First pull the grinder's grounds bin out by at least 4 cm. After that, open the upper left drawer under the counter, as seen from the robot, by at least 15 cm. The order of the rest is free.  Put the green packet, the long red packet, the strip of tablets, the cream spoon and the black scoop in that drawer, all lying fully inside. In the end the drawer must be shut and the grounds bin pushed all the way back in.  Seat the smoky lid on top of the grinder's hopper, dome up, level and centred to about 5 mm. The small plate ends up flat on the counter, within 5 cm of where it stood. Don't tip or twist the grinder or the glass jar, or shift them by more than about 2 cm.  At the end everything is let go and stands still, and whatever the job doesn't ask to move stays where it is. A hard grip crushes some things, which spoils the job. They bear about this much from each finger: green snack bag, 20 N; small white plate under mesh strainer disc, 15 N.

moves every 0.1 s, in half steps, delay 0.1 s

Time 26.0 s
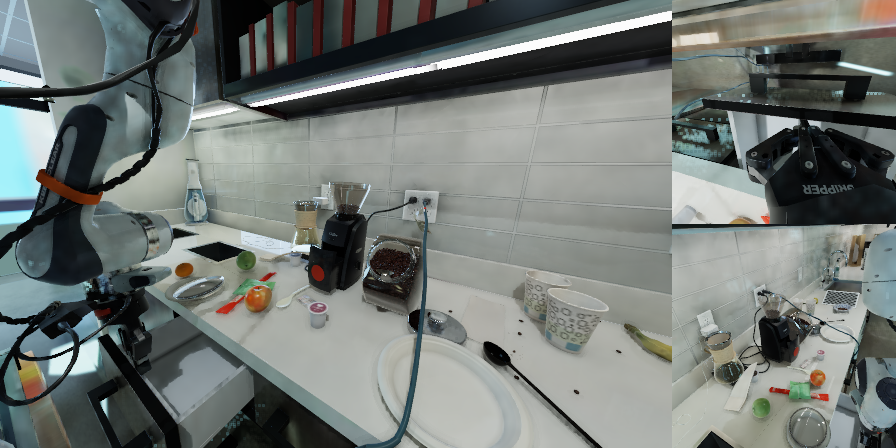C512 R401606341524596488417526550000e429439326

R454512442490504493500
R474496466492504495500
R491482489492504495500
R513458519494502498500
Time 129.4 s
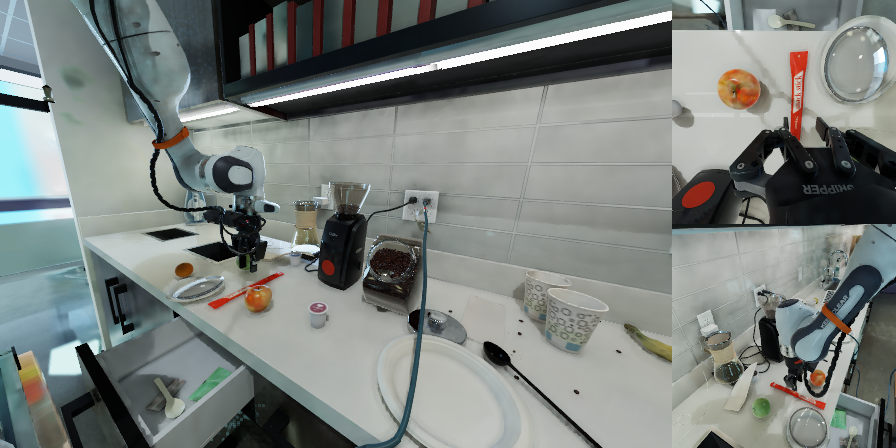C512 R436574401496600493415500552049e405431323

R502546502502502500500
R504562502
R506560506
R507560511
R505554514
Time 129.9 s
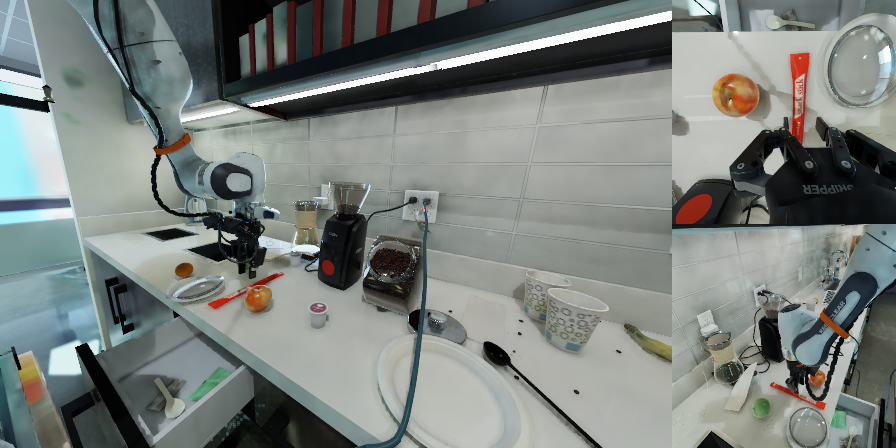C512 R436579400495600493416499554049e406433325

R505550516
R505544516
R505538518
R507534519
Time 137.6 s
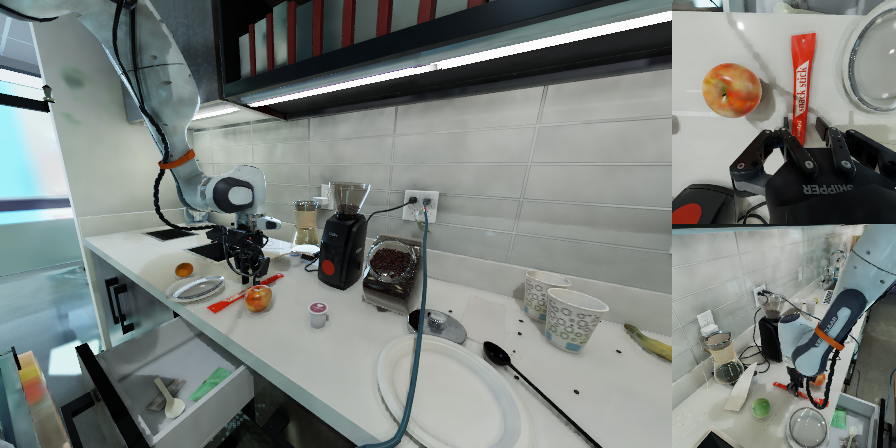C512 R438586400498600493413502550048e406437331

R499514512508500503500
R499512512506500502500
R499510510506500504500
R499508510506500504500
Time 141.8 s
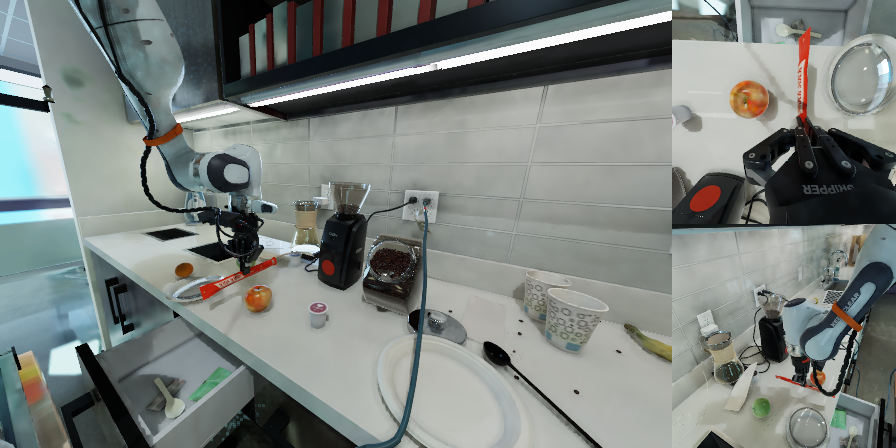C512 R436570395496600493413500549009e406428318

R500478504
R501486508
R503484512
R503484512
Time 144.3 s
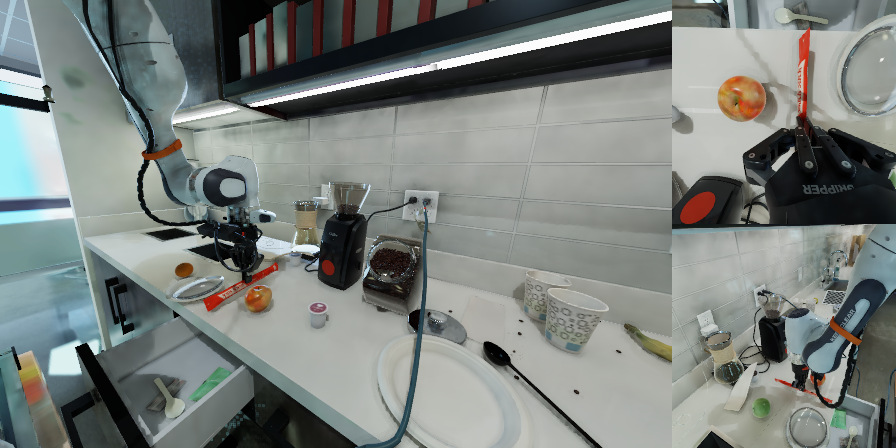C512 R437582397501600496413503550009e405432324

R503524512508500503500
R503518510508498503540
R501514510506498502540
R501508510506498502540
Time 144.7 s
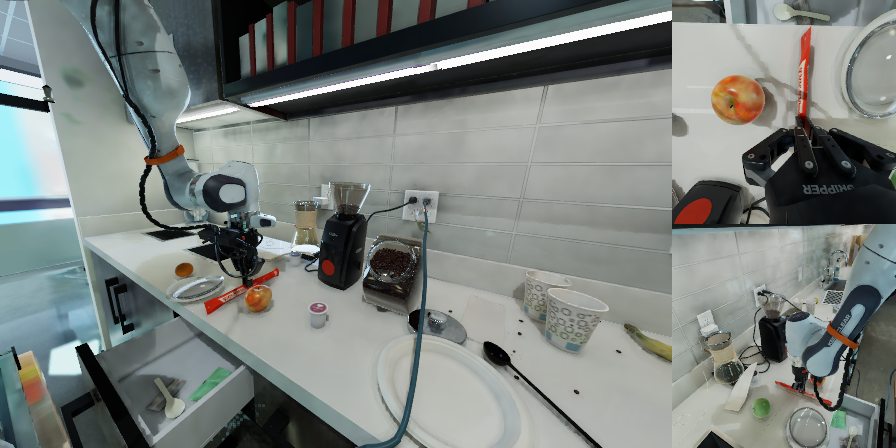C512 R437584397501600497413503550019e405433326

R501506510506500502539
R499506508506500502530
R500506506506500502522
R502506504506500502513
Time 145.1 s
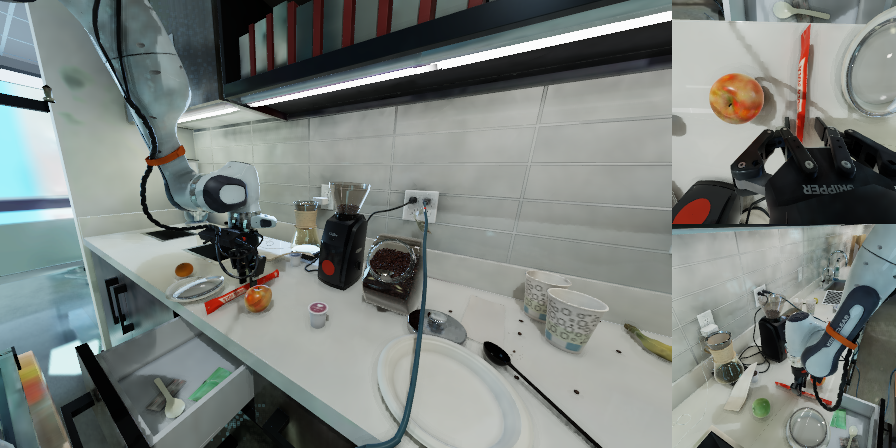C512 R437584398501600497414502550049e405434327

R502504502504500500505
hold
hold
R496500498
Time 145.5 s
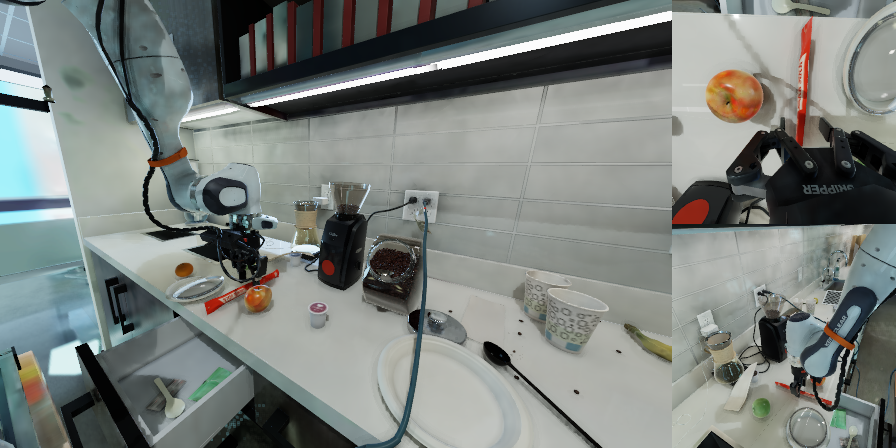C512 R438585398500600499413501550058e406434327

R496500496
R498500496
R498498496
hold
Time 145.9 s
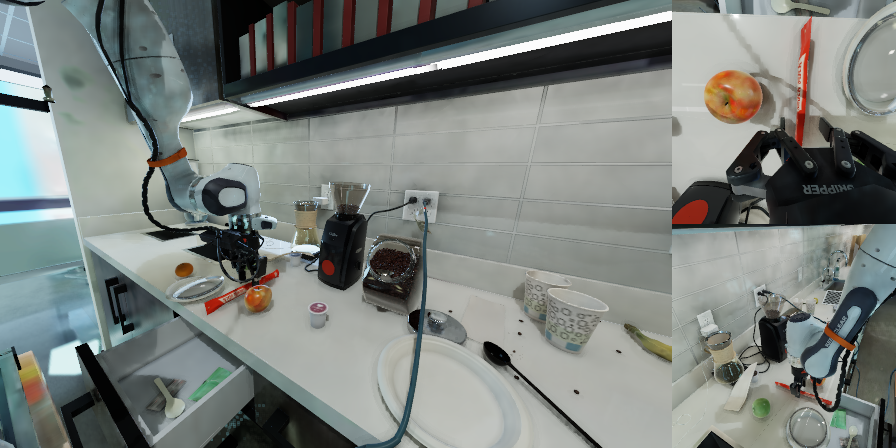C512 R438585398500600499413501550058e406434328

R498508500
R498516504
R498520504
R500524504
R502524504
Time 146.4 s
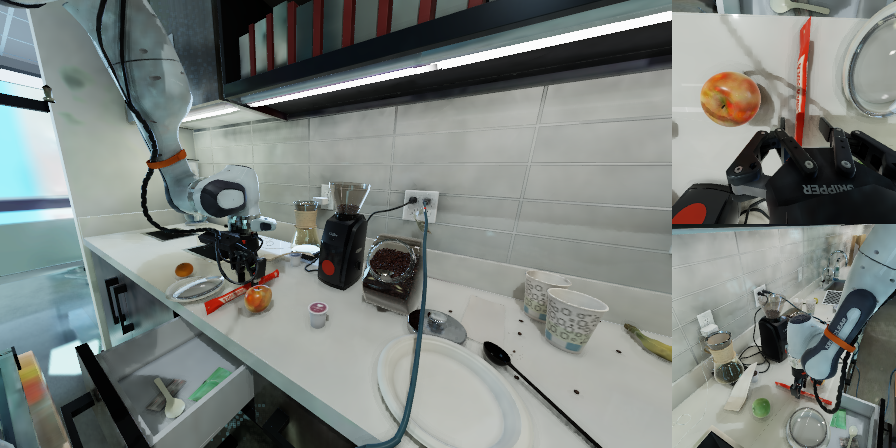C512 R437587398500600500414500550058e406435328

R504520504
R504518506
R504516506
R503514508
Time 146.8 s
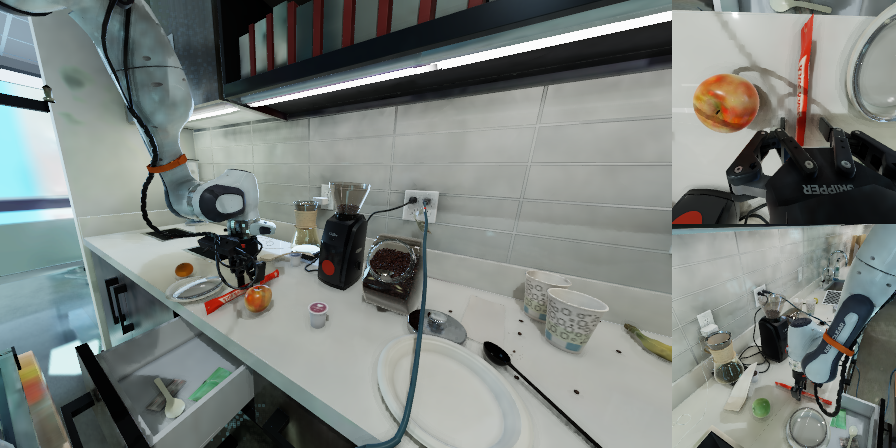C512 R437589398501600500414501550058e406436330

R505512508
R505510508
R505510510
R503508510
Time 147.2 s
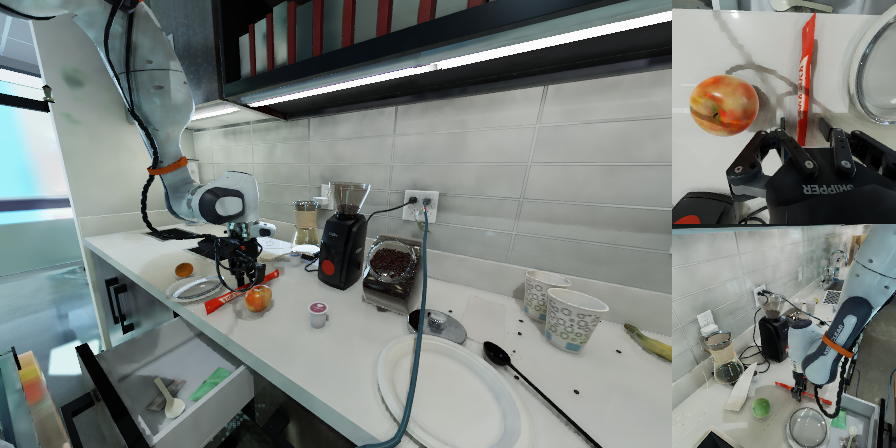C512 R437590397501600500414501550058e406436331

R503508510
R503506510
R505506510
R505506510
R505506510
R503506510
R503506508
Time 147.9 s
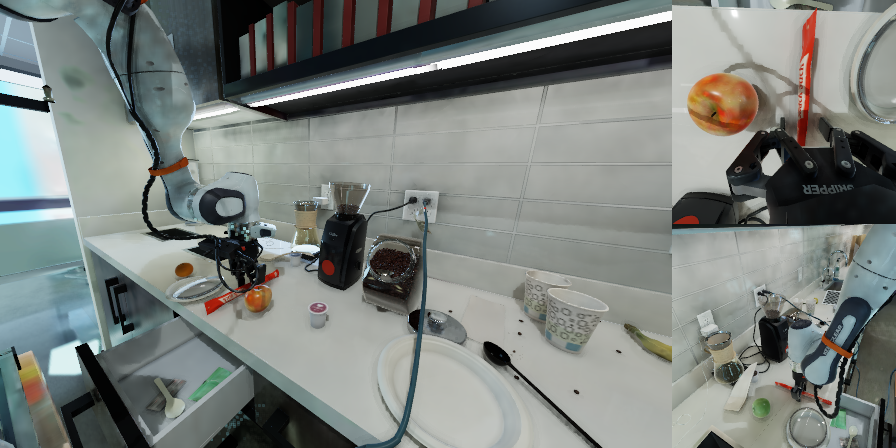C512 R437591398501600500414500550058e406437331

R502506504
R500506500
R498506498
R498506496
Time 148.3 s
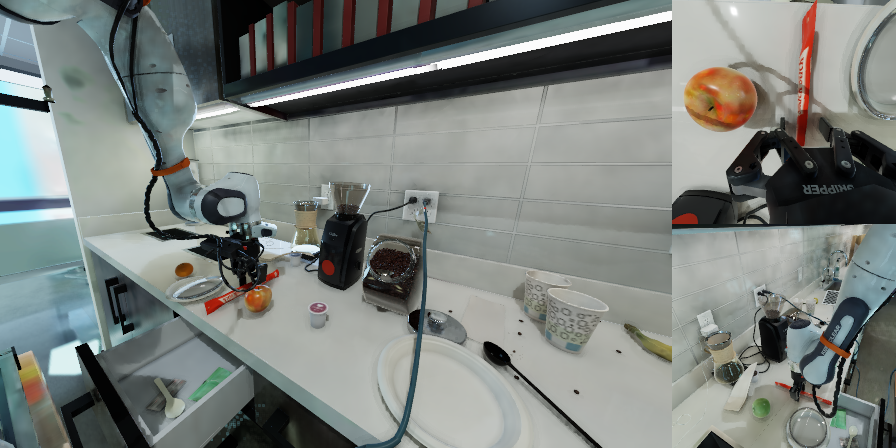C512 R437591399501600500413500550058e406437332

R498506496
R498506496
R498506496
R498506496
R498506496
R498506496
R500498496
R500492494
R500492494498500502460
R500492494498500502460
R501492492498500502460
R503496488498500502460
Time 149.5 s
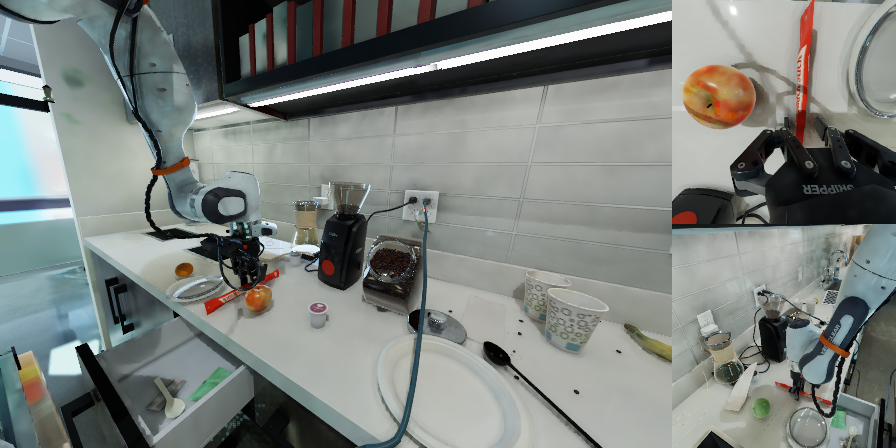C512 R437590400500600501413500550037e406437331

R503498484496500500463
R503500482496500500472
R503500482496500500481
R503500482496500500490
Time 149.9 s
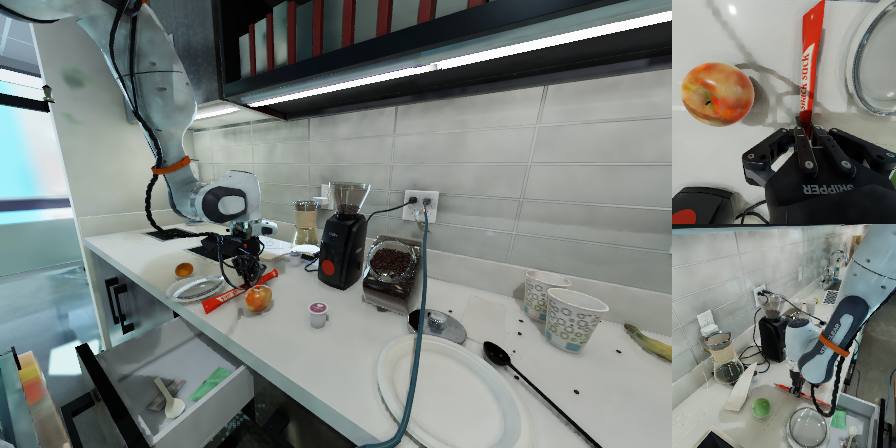C512 R437590401500600501413500550010e406437331

R503500482496500500491
R503500482496500500491
R503500482496500500491
R503500482
R503500482
R503500482
R503500482
R503484482
R503466482
R500434478
R494400475
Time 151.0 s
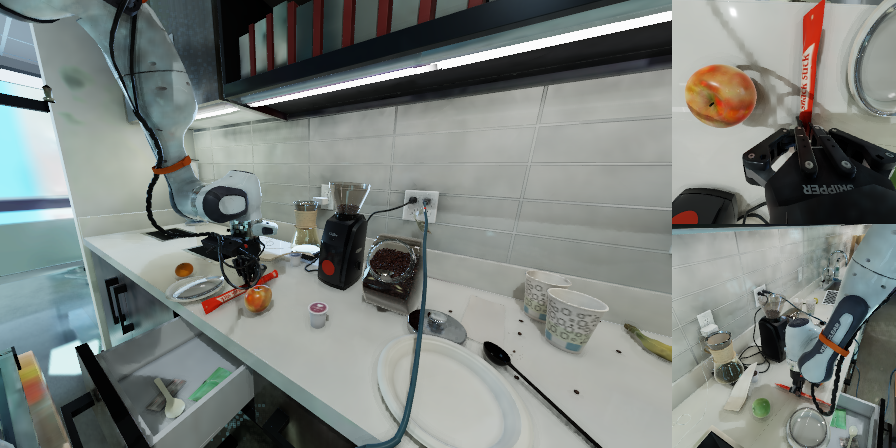C512 R438589399500600499413500550010e406436329

R484368475
R474350472
R474378474
R476414476
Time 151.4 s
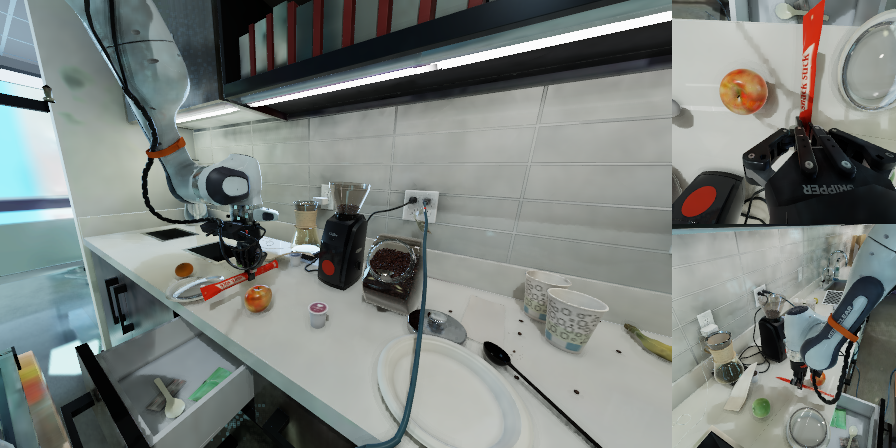C512 R438575398500600498413501549010e406430322

R484448479
R487472483
R491480487
R493478491
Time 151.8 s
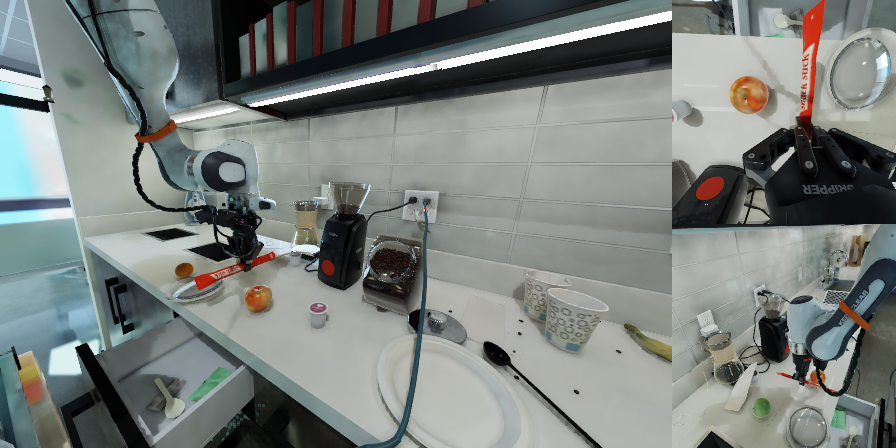C512 R437571396500600498413500549009e406427315

R492478493
R494480496
R496486496
R498492498
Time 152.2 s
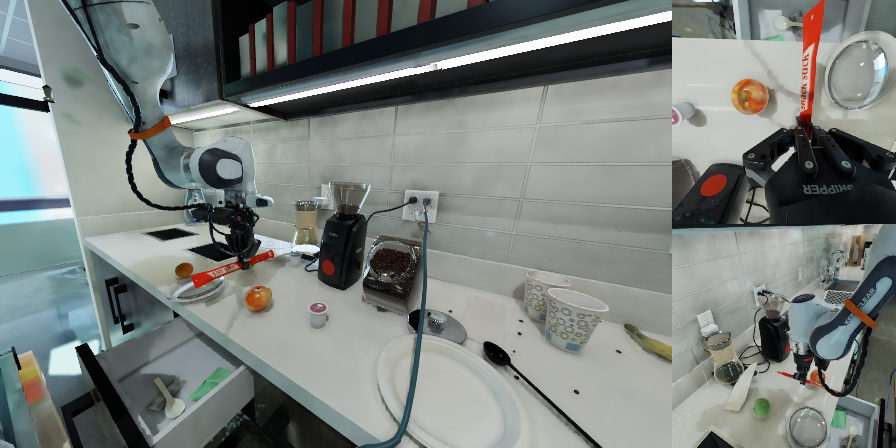C512 R436568395500600500413501550009e406426313

hold
hold
R502506502
R502506502
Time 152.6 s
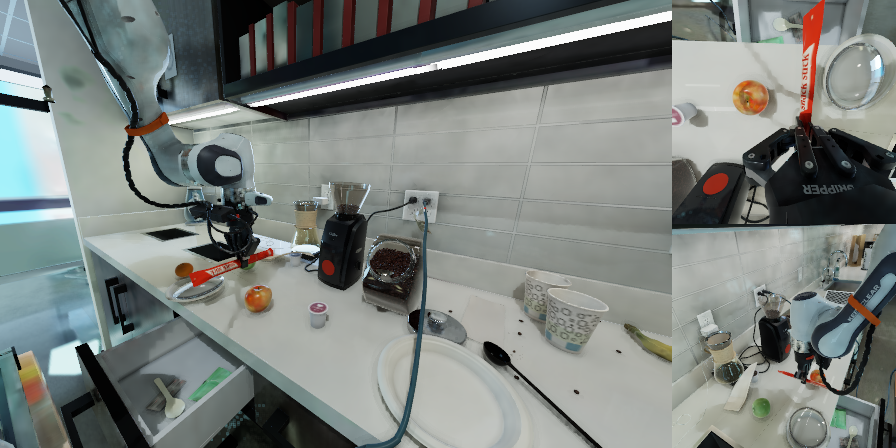C512 R435568395500600500413500550009e406425311

R502506502
R502506502
R502506502
R502506502
R502504504
R502504504
R502502504
R502500506
R502498506
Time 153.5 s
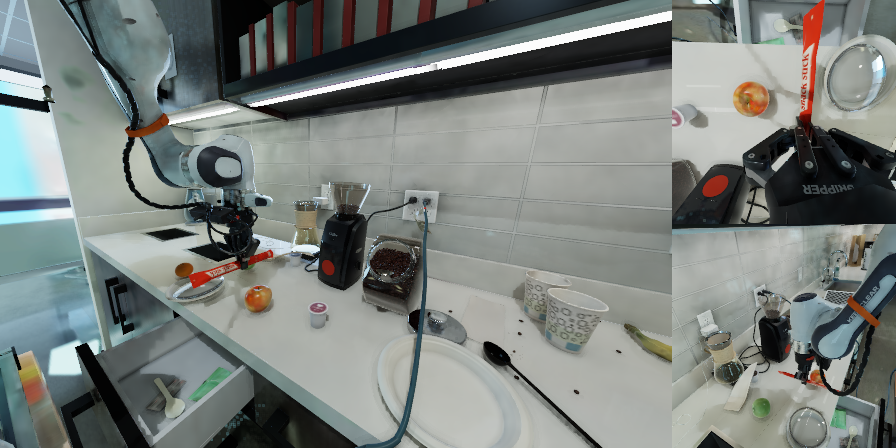C512 R435569395500600499413501550009e406426312

R502498506
R502498506
R502500504
hold
hold
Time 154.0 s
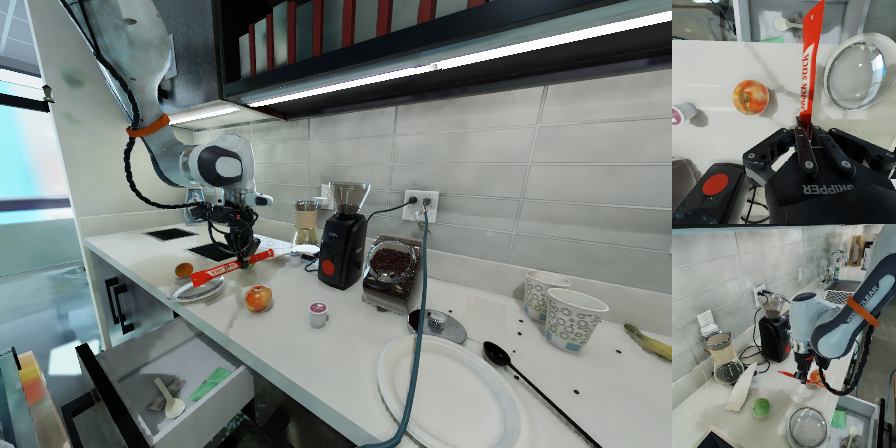C512 R436568395500600499413501550009e406426312

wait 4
R492496493500484504491
R487492485498468506491
R482488477497454508491
R476484468495450510491
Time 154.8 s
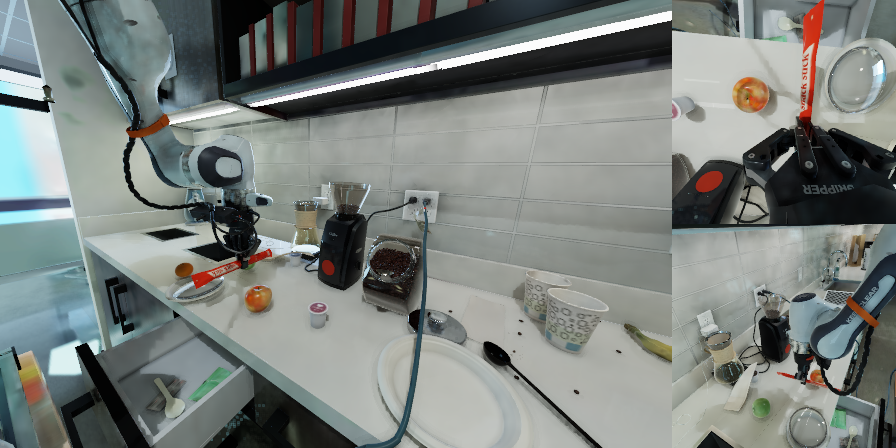C512 R435569395500600498408501540009e406426312

R473480460495448510491
R469478456497446512491
R468478449497446512491
R466478445497444512491
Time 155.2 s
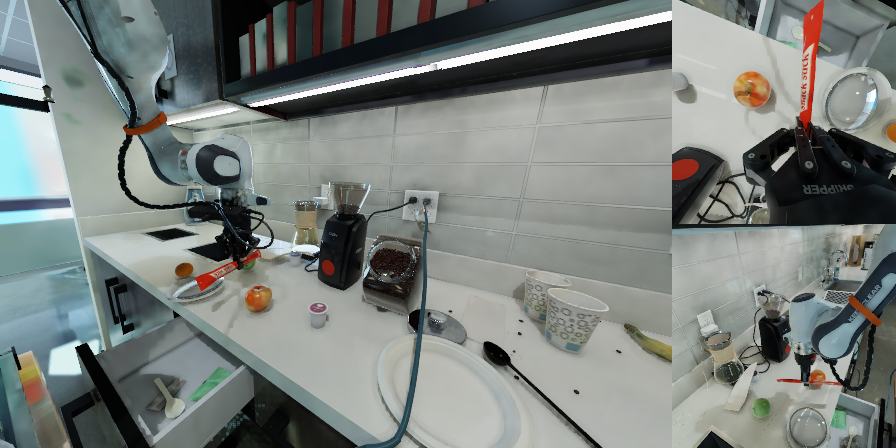C512 R432568392498600495401499514009e406425310

R464480443497444512491
R462480441497444512491
R462482441497446512491
R464482439495446512491
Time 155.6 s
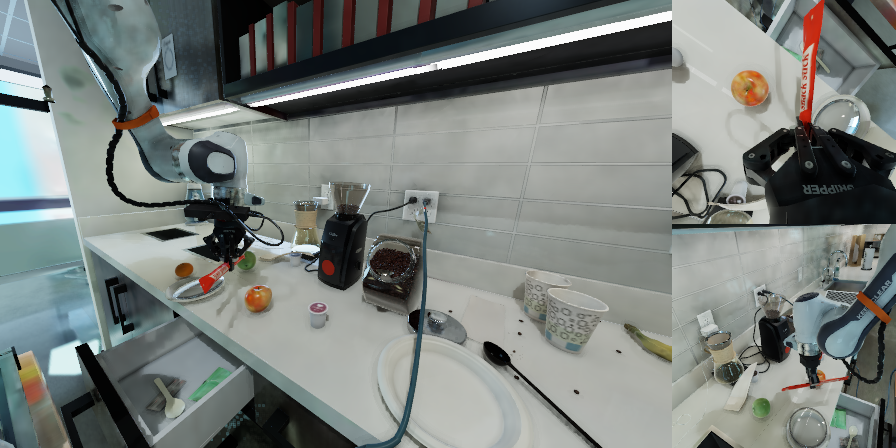C512 R427567387495600492401494487009e406424307

R464484439495444510491
R466486439497444510491
R463492435497444510491
R461498433497444510491
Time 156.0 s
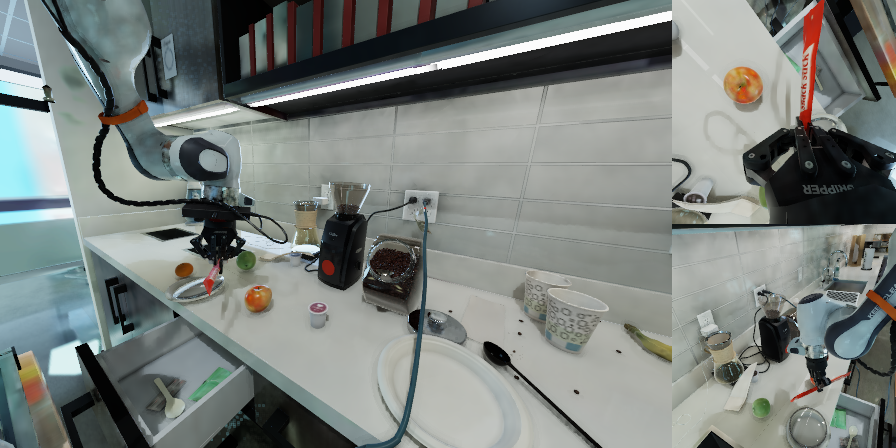C512 R423567381494599488409489461009e406423303

R457506429497444510491
R455512425497444510491
R452524420497446510491
R450534418497446510491
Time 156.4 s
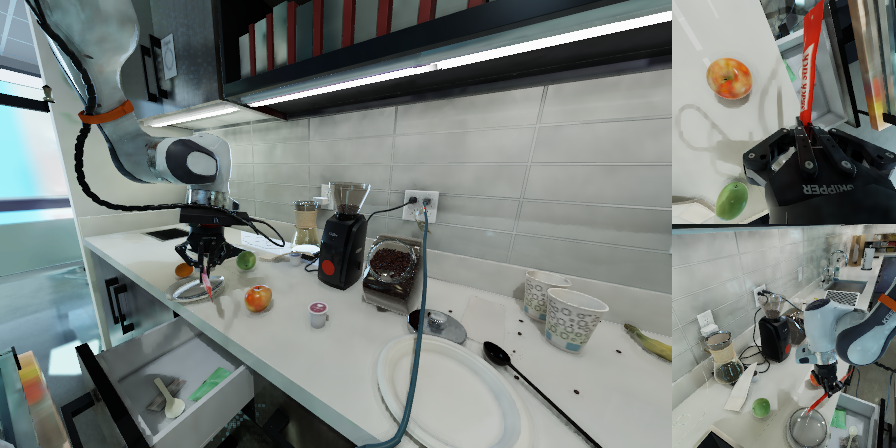C512 R417570372493598483423484438009e405422301

R459528435501458508491
R460538441504464504491
R462548443508468503491
R460558441508466503491
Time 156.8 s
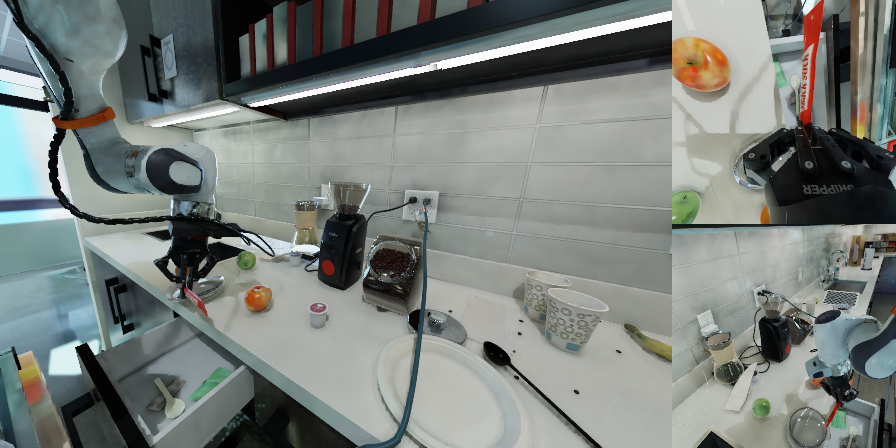C512 R412575364494598480435481426009e404422301

R466574445512474499491
R471584452514480495491
R475594458519488493491
R482572467512492495491
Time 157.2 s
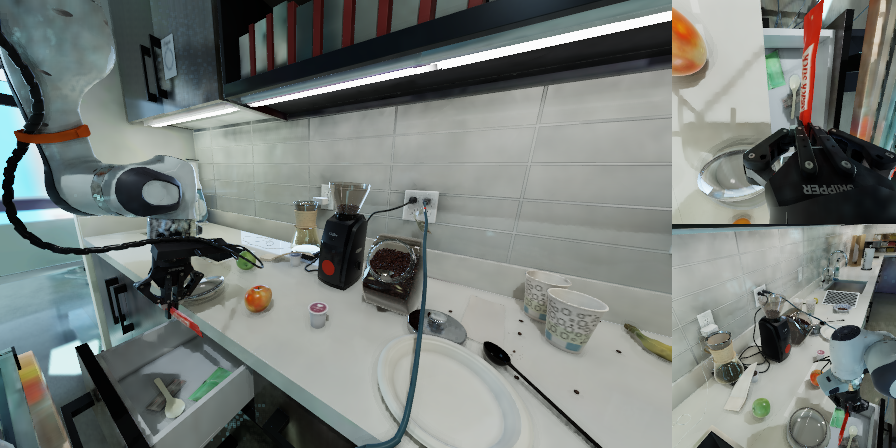C512 R407587357498599486446488417009e402424307

R488576471513496493491
R491580479515498491491
R493590479519500491491
R498600478513500493491
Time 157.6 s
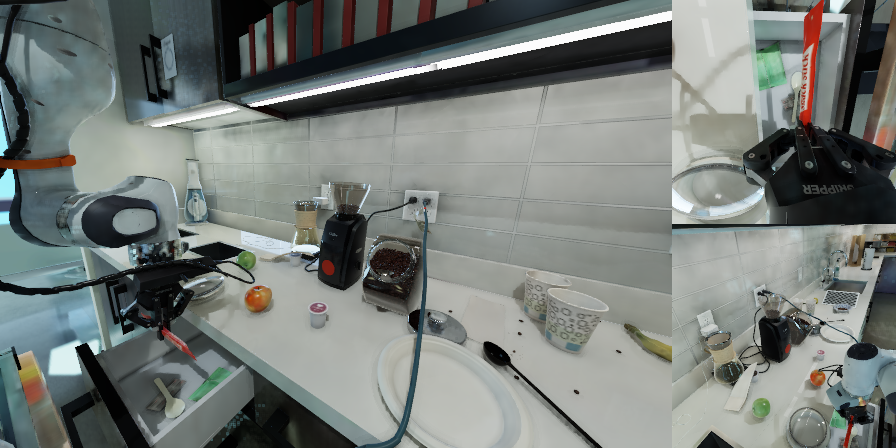C512 R404598355502600494447496415009e399430321

R506606478508500495491
R511594487
R510596497
R508598503
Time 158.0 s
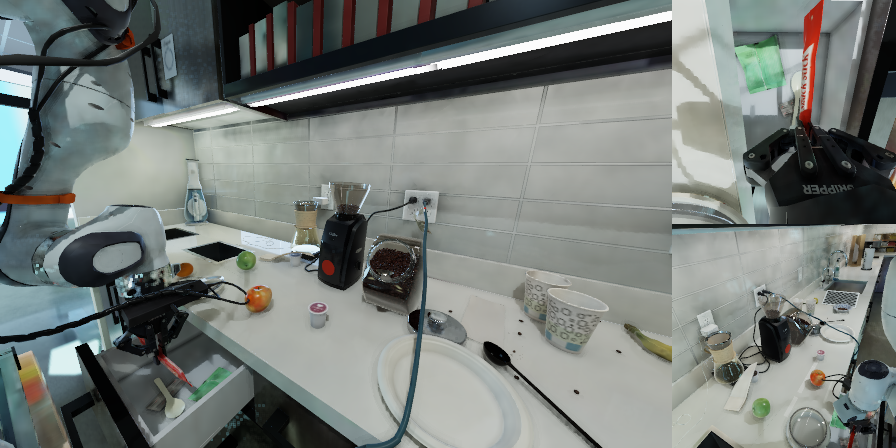C512 R404611352504600497448499415009e399442337

R506582506
R506578504
R506572504
R504548504502502500514
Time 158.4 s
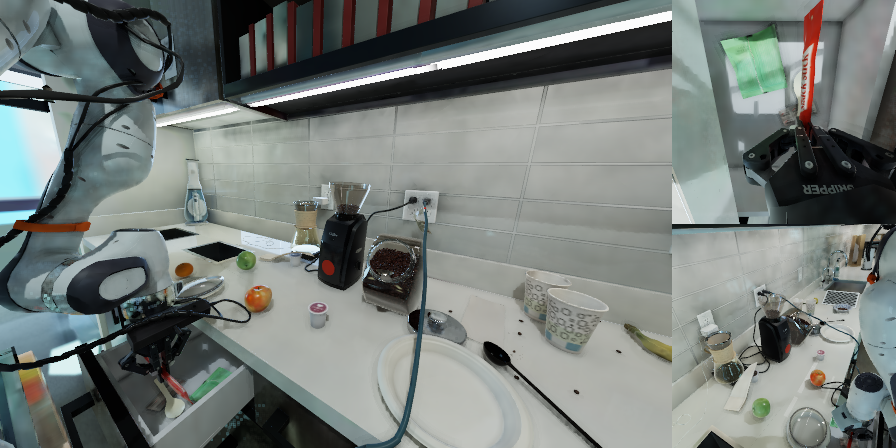C512 R404622352505600496447499415009e399454347

R504528504502500500514
R504508504504500500514
R504496504504500500506
R504458502
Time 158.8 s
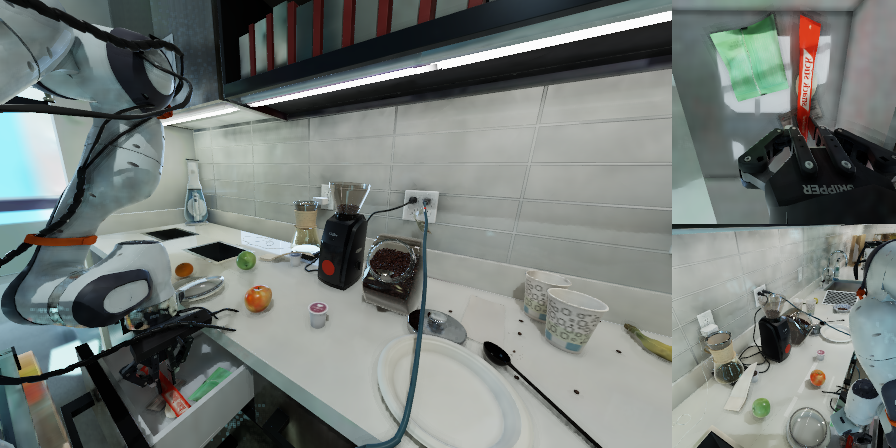C512 R404627352505600496447499415023e400458351

R504426500
R504394498
R503370490
R503354486
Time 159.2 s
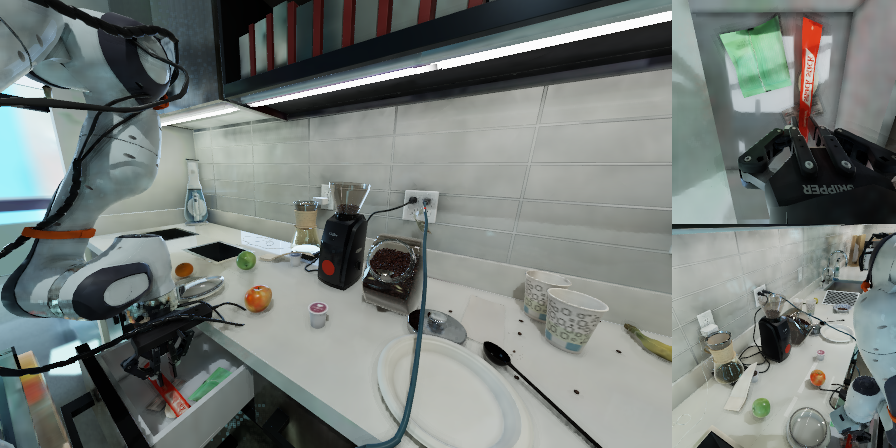C512 R404620354504600498447500415023e399451345

R505348482
R513342489490500505500
R514338495481500511500
R518332507475500516500
